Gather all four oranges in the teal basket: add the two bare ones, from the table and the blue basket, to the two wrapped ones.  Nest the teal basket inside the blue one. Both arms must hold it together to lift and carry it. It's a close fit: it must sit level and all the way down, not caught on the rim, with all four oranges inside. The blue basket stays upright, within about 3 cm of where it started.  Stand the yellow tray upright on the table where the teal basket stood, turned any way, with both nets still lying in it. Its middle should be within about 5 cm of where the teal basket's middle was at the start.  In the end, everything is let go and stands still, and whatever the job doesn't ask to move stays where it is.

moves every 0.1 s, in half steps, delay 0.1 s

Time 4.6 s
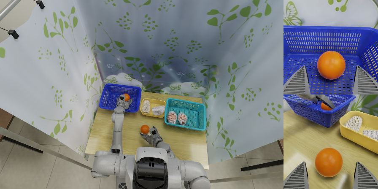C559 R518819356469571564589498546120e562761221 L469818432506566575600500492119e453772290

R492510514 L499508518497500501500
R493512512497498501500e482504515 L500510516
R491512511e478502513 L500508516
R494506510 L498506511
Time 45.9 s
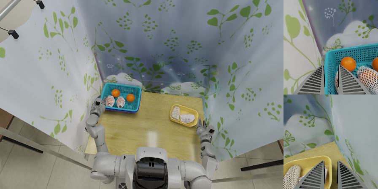C559 R633796369524549584590522462032e574764225 L425779414502545590597520488034e444773266

hold
hold
hold
hold
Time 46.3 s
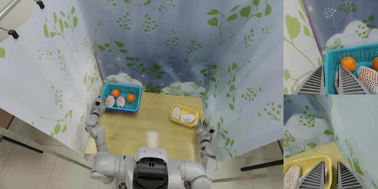C559 R633796369524549584590522462032e574764225 L425779414502545589597520488034e444773266

hold
hold
hold
hold
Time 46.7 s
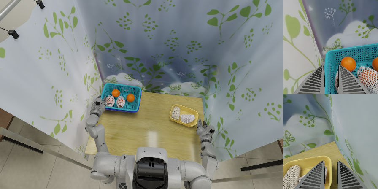C559 R633796369524549584590522462032e574764225 L425779414502545589597520488034e444773266

done
